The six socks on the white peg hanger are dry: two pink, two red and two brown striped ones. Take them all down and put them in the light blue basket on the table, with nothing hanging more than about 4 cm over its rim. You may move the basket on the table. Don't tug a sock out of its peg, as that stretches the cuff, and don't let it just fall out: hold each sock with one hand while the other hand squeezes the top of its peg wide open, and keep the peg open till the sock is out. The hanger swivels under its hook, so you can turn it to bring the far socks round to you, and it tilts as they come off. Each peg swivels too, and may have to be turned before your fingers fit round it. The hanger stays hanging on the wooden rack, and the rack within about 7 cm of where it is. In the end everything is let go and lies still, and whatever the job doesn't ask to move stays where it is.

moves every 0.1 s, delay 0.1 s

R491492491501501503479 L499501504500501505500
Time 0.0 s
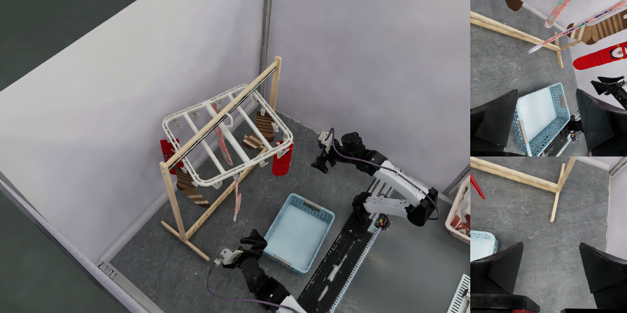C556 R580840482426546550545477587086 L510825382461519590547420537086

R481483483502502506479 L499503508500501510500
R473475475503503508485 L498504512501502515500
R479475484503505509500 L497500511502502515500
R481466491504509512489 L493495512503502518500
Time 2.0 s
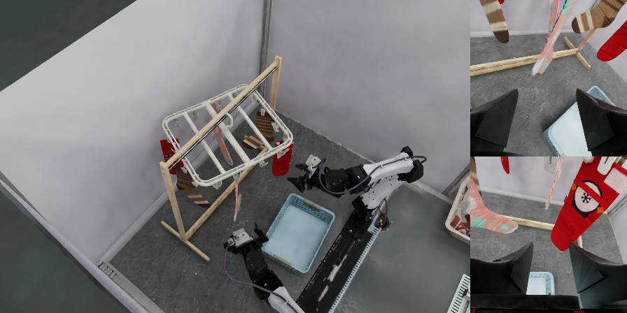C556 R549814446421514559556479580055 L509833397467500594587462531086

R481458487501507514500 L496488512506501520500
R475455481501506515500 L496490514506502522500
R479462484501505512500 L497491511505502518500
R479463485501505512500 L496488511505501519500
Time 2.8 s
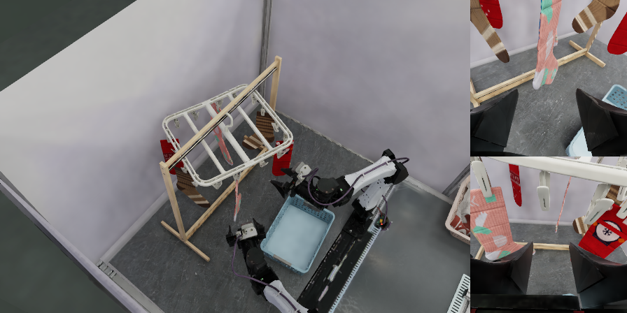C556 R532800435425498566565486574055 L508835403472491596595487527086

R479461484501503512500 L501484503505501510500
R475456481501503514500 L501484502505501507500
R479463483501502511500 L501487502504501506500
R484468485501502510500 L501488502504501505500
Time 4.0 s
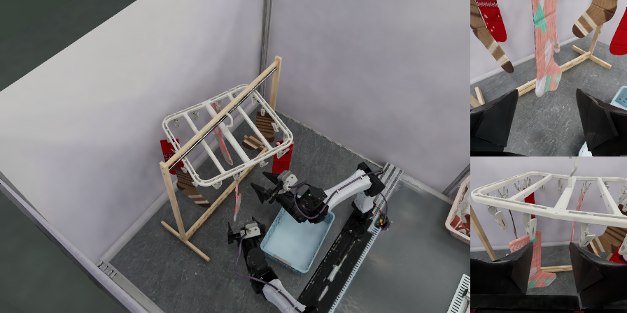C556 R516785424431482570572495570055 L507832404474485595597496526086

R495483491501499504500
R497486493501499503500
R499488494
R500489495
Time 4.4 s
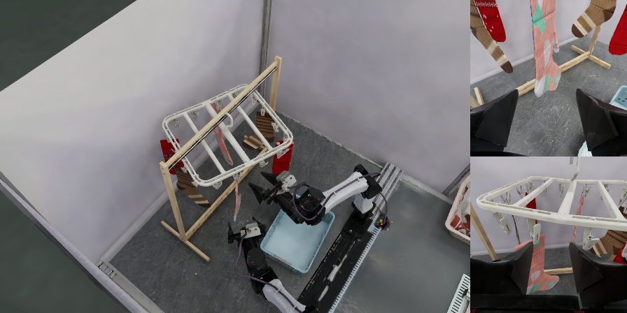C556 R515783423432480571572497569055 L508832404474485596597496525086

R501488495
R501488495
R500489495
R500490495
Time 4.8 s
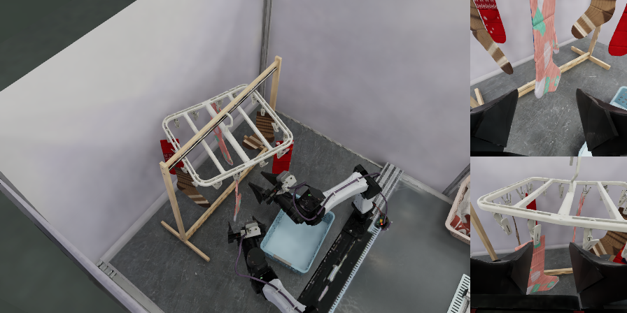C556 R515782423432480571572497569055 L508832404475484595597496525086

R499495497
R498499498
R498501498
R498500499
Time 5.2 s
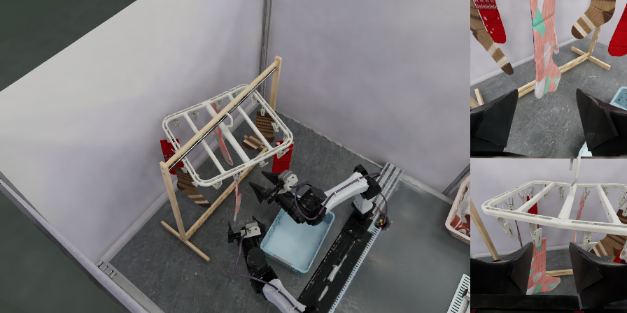C556 R515780422432479570572498569055 L508831404475484595597496525086

hold
hold
hold
hold
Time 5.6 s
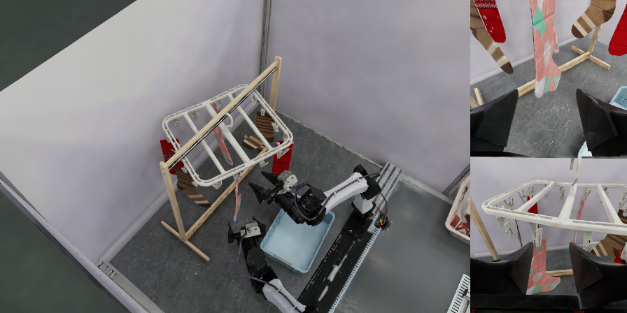C556 R515780422432479570572498569055 L508832404475485596597496525086

hold
hold
hold
R502503500 L500503509
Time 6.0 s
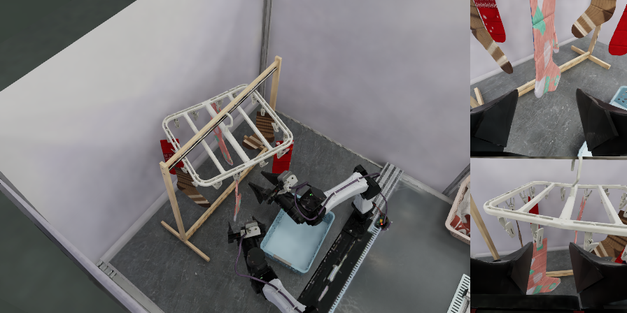C556 R515780422431478570572498570055 L508832404475485596597496525086

R505506500500501500500 L499506518
R505506500 L495507531
R504506500 L490503537
R503507500 L486496537503496502500
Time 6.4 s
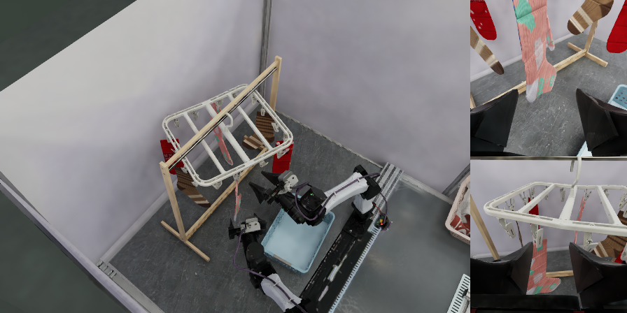C556 R515779421432478570572499570055 L509835411478489597597495522086

R503508501 L485490533505496503500
R502508501 L489489522505496503482
R502508501 L492491512504496503482
R502506501 L495493504504496502472
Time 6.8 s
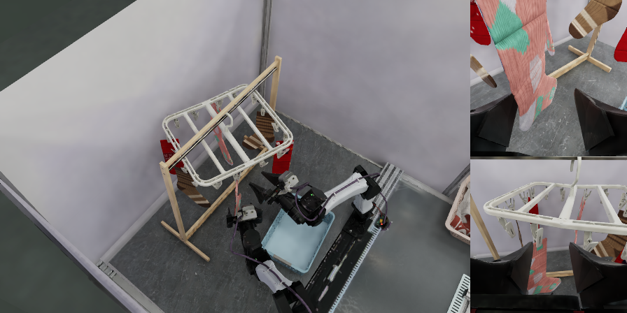C556 R515780421432478570572498570055 L506835421478488597597495522075

R503502501 L496494502504497502484
R504499501 L495495501503497502472
R504498502 L495496500503497502482
R503498502 L494497500502497502471
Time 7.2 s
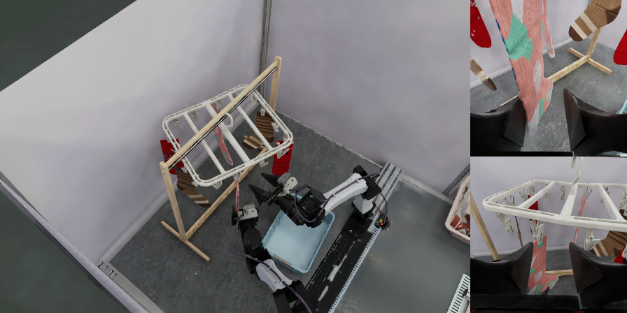C556 R515782421431478569572497570055 L506834422477487596597495522043

R503498503 L494497500502497502483
R503498503 L494498500502498501475
R503498502 L495499499501498501486
R503498502 L497500500501498501485
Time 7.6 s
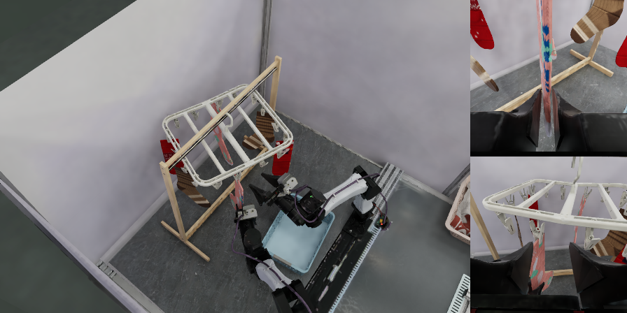C556 R515782421432478570572497570055 L506834422476485596597495524013

R502498502 L498500500500497501489
R501498502 L503503503500491501489
L510506506500485501490
R499501501 L514509509500479501490
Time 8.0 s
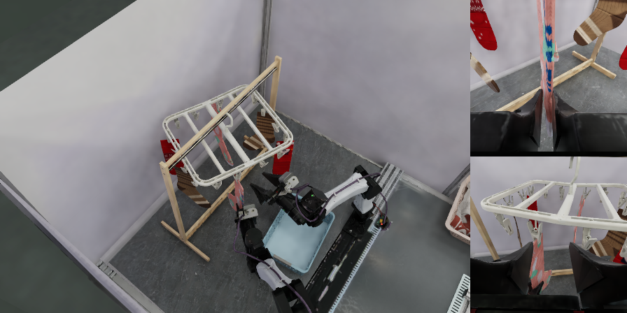C556 R516781422432478570572498569055 L506834423472484595596496527011

R498503501 L512512507499474500490
R498503501 L500510501499477500490
R495506505 L495506498499476501490
R493507508 L493500497500476501490
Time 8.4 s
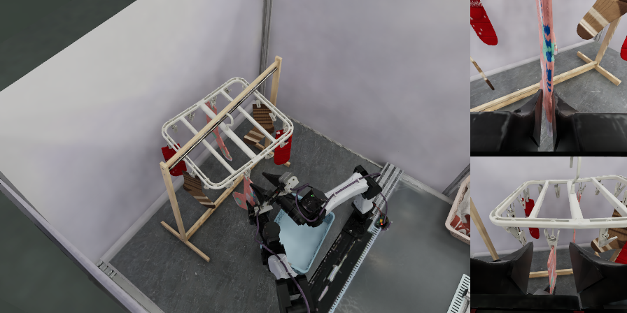C556 R516781422432478570572497569055 L515837427458485589591496542011

R492509509500500499500 L497498499500477501490
R491508509 L500498500500480501490
R491507508 L496499498499482501490
R492506507 L494500497499483501490
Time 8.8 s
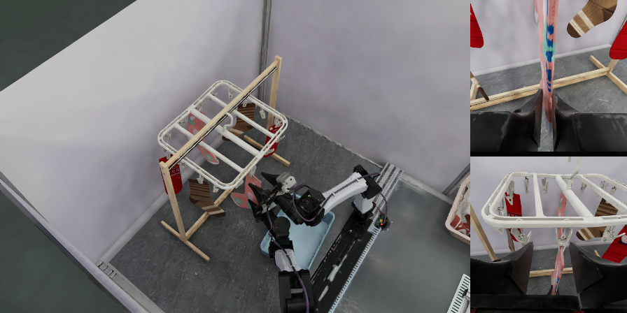C556 R515784424432480571573497568055 L518836429443484581582497557011

R491505506501499500500 L496501497499484500490
R491505506 L499502498499486500490
R491503504 L498502497499489500490
R492502502502498501500 L497503497498492500490
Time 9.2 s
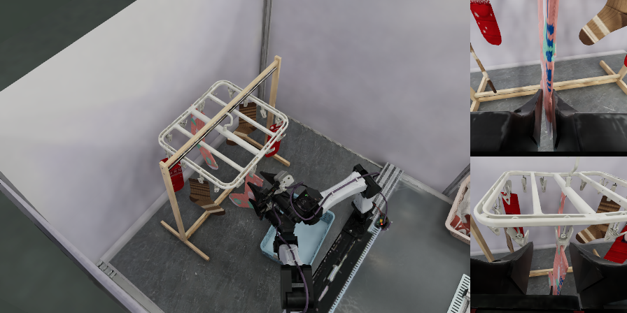C556 R514786426433481572574496567055 L518836429433483572574496567011

R493501500502497501500 L496503496497495501490
R493501499502497501500 L497503498497498501490
R493500499502497501500 L498503499
R494499499502497501500 L499504500
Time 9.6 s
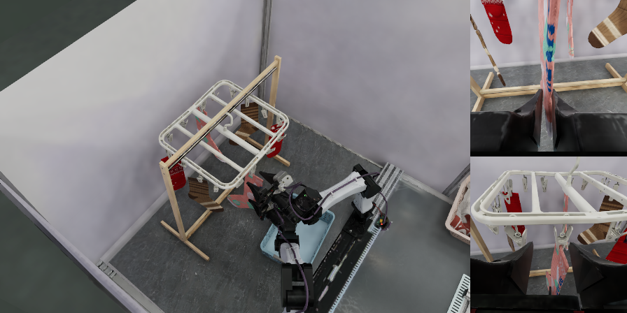C556 R514787426433480572574496568055 L518836429429483569570496571011

R495499500 L499504500
R496500499 L499503500
R497501499 L499503500
L499503500
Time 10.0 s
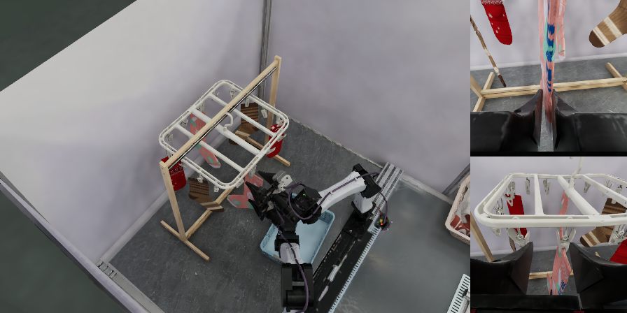C556 R512786426432479570572496569055 L518836429429483569570497571011

L500503500
L500503500
L500502500
hold
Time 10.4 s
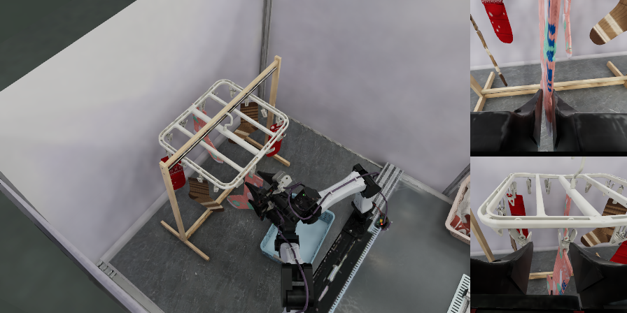C556 R512786426431478569572495570055 L518836429429484569570498571011

hold
hold
hold
hold
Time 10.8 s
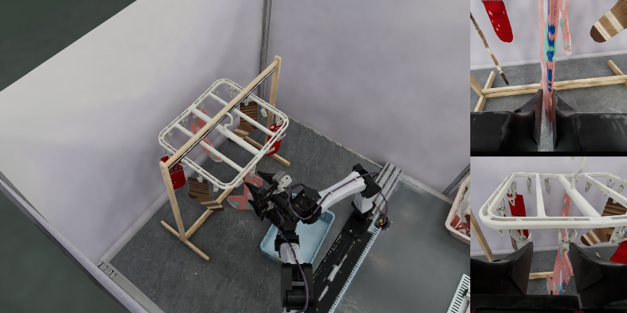C556 R512786426431478569572495570055 L518837429429484569570498571011

hold
hold
hold
hold
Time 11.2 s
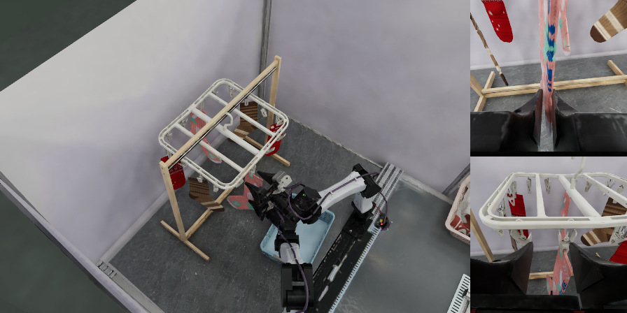C556 R512786426431478569572495570055 L518837429429484569570498571011

hold
hold
hold
hold
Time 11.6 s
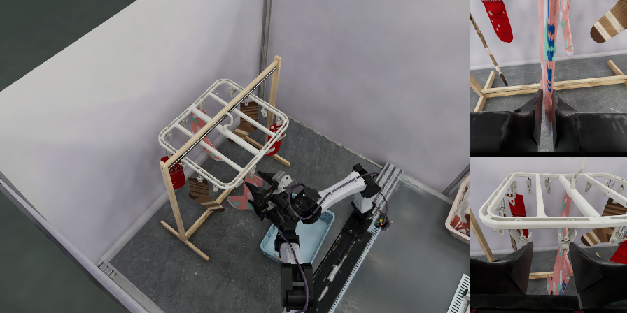C556 R512786426431478569572495570055 L518837429429484569570498571011

hold
hold
hold
hold
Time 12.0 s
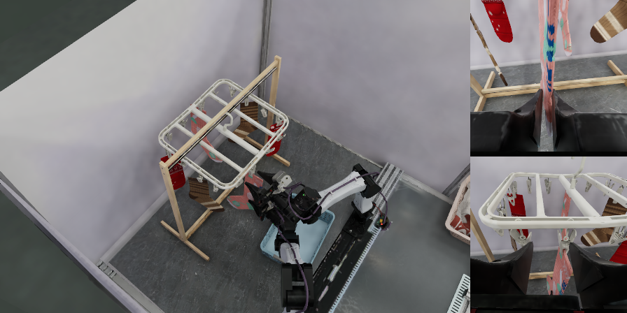C556 R512786426431478569572495570055 L518836429429484569570498571011

hold
R505501510499498501500 L500500500501496500490
R508502518499495501500 L500500500501493500490
R511502523499493501500 L500500500501491500490
R511492518498493503500 L500500499501493500490
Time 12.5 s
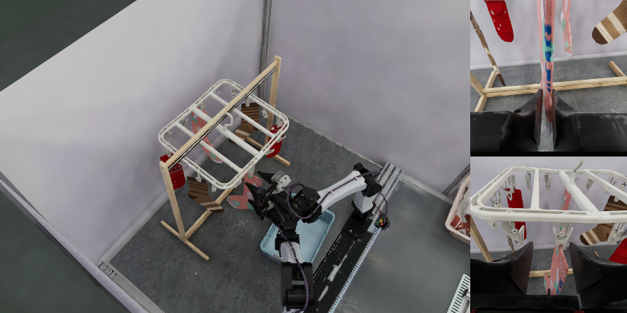C556 R513790429431480569572493570055 L518836429428484567568498573011

R504486511498493505500 L500500498501491500490
R496491505499493504500 L500500498501489500490
R492499503500494501500 L501500499501490500490
R491500503501495500500 L499500497501492500490
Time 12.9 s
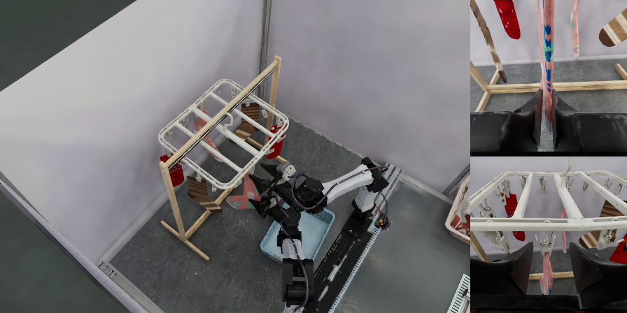C556 R515787434429480568570497572055 L518837430423485562563499578011

R491499503500496501500 L497499495501494500490
R491497502500496501500 L497498496501496500490
R491496502500497502500 L498498497502497500490
R490495503500497502500 L499499498
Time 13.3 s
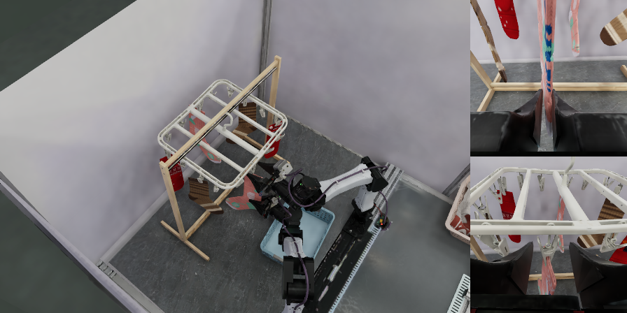C556 R513788436428480567569496573055 L518837429420485558559499581011

R491494501500497502500
R492494499500497502500
R493493496500497502500
R494492496500497503500
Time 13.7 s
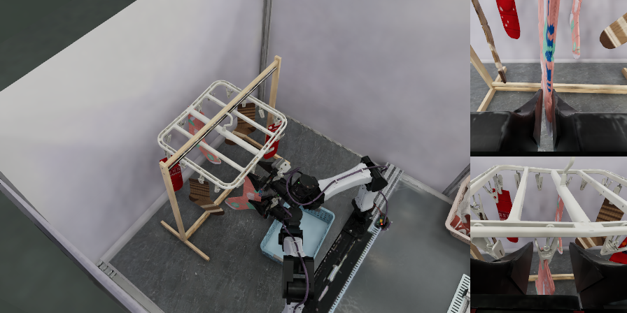C556 R512789438428481567569495573055 L518836429419484557558498582011

R495492496499497503500
R495492496499498503500
R496493497499498503500
R497496498
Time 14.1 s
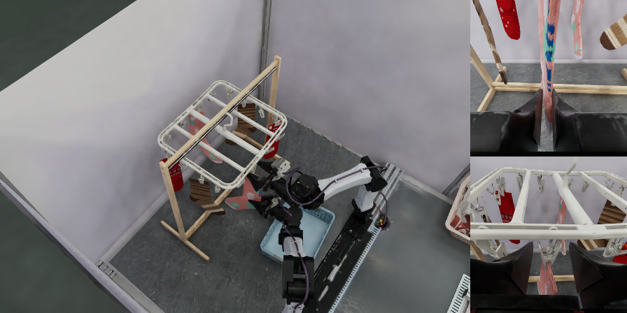C556 R511788437427480566568496574055 L518836429419483556557497582011

R499499499
hold
hold
hold
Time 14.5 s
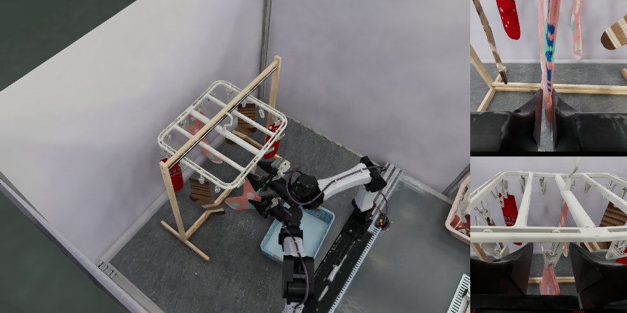C556 R510787436427479565567497574055 L518836429419483556557497582011

hold
hold
hold
hold
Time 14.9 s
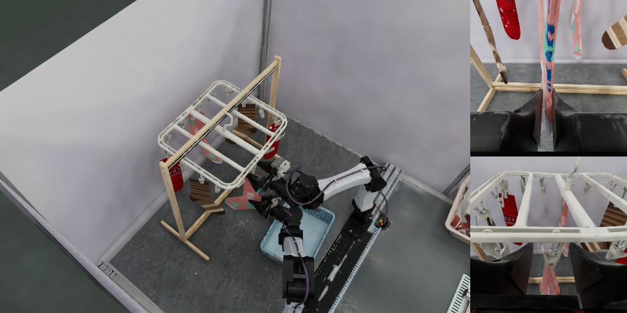C556 R510787436427479565567497574055 L518836429419483556557497582011

hold
hold
hold
hold
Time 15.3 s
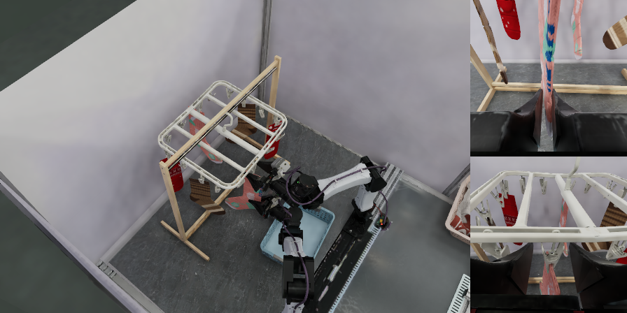C556 R510787436427479565567497574055 L518836429419483556557497582011

hold
hold
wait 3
R500500500499496501500
R501500500498491501500
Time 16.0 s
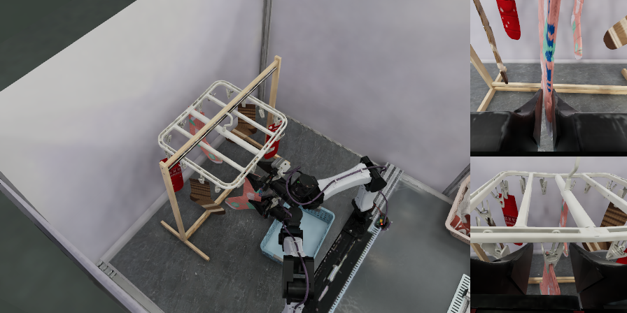C556 R510787436427479565567498575055 L518836429419483556557497582011

R501500499497486502500
R504501498497483501500
R506499496498486501500
R505499495499490500500
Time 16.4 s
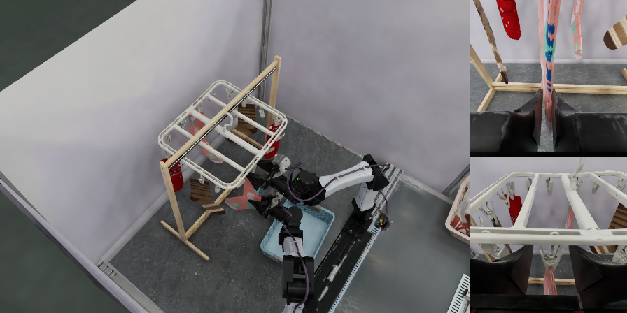C556 R509787437422479558559502580055 L518836429419483556557497582011

R503501494500494499500
R503502495501496499500
R504502497501497499500
R504502498
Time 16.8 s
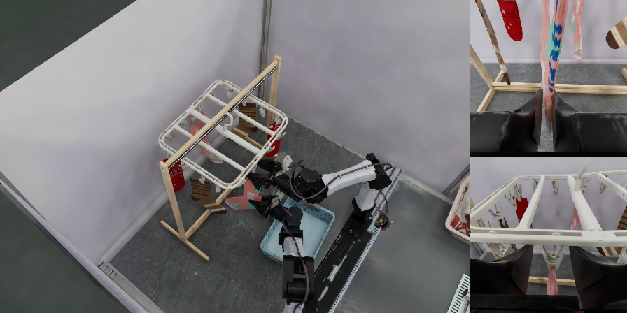C556 R509787436419479555555503583055 L518836429419483556558497582011

R505501499
R504499500
R503499500
hold
